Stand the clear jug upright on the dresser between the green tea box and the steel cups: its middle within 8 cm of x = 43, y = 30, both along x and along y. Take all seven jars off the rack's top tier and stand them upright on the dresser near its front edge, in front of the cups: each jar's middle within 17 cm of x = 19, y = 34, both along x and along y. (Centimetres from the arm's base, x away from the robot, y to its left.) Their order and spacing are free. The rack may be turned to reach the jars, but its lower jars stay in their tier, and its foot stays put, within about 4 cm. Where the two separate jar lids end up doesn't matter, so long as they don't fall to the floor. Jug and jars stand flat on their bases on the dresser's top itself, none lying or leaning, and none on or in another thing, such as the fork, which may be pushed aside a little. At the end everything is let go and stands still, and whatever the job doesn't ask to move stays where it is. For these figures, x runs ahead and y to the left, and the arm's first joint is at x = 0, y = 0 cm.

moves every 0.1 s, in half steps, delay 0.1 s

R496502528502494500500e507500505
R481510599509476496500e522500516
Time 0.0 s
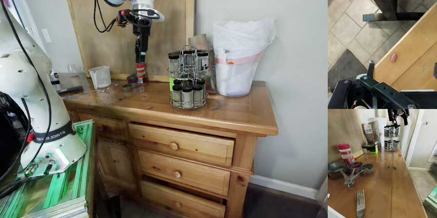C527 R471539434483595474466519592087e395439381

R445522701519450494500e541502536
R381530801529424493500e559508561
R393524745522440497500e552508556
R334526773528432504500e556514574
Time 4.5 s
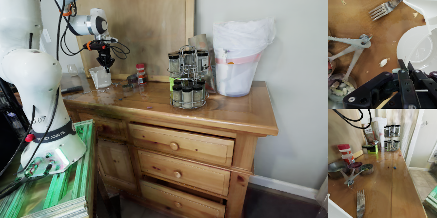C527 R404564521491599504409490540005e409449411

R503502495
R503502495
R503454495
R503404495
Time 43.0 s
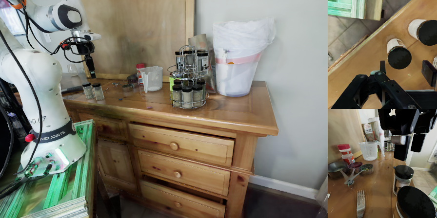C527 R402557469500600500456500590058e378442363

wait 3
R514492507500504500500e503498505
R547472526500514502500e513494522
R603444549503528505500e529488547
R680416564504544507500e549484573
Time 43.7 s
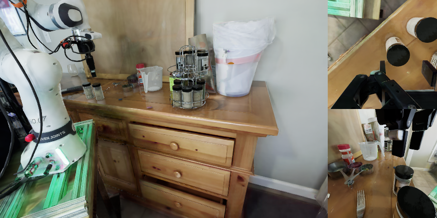C527 R406553471499600502459498591058e380442364

R760398560502560508500e577480597
R709432545497548507500e571482589
R752432519495556507500e595484593
R796432478495564505500e613490591
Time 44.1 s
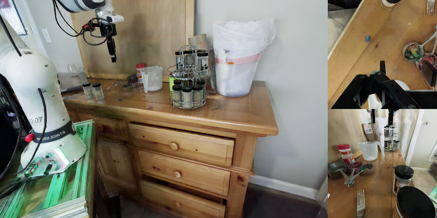C527 R441538476497600506485494599058e386440371

R734448476495552503500e592494570
R771444431495558503500e604500563
R782448387490564500500e612506553
R712462411492548500500e591506541
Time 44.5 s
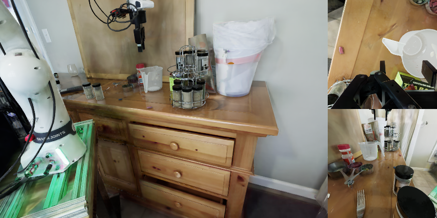C527 R477528467498600506512495599058e397439378

R708466386490550500500e594510534
R677474386489546498500e586512526
R644480402489538498500e572512521
R592492442492524500500e551510519
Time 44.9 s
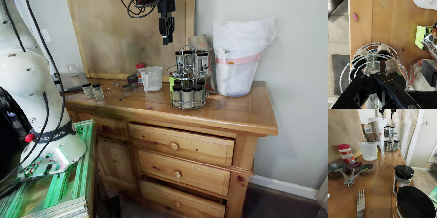C527 R508521447500600503536497593058e407440381

R547502483494512501500
R520508508494506499500
R511508514496504499500
R509508512
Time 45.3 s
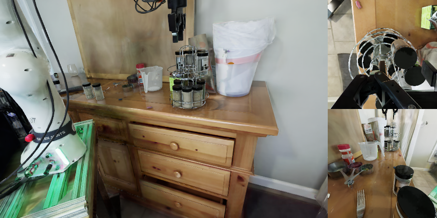C527 R515520441500600501543499590058e411441382

R510508510
R510508506
R509508502
R506504501
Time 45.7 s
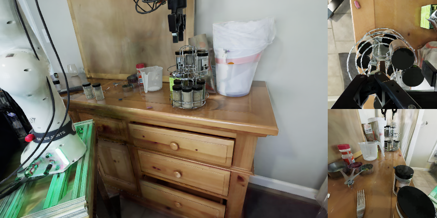C527 R516521442500600500544500590058e412441383

R504500499
hold
hold
hold
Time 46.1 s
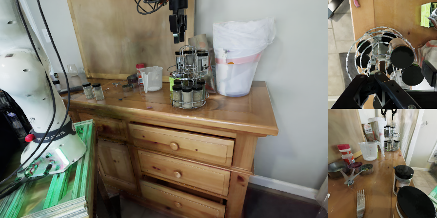C527 R517521442500600500544500590058e413441383

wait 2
R498520500
R497536503
R497548503
R499552504
R501548504
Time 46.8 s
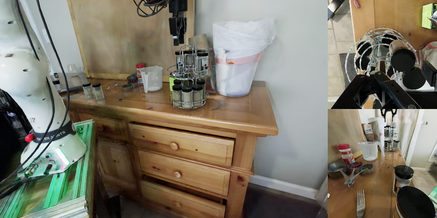C527 R516525442499600499544501590058e414441383

R501536504
R500530502
R500526502
R500526502
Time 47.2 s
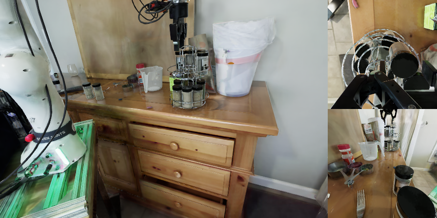C527 R516529442499600499544501590058e415442384

R500528502
R500528502
R500522502
R500516502
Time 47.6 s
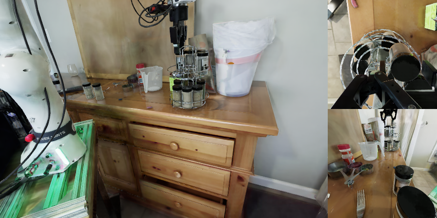C527 R516531442499600499544501590058e415442384

R500512502
R500510502
R500508500
R498506498
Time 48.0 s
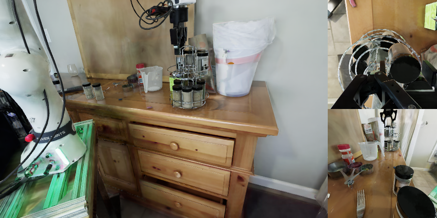C527 R516533443500600500544500590058e415442384

hold
hold
R498496498
R498494498
